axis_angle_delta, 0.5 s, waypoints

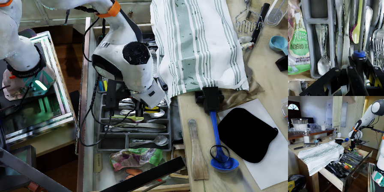R 342 -341 -19, 1 -1 -100, 43 90 0, 21. Camera 208 -688 808, 18 42 -89, 92 -39 0

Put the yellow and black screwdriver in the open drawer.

position: -1.9 -1.2 -7.2; rotation: -0.37 -0.86 0.35 1.4; gripper: 0.0
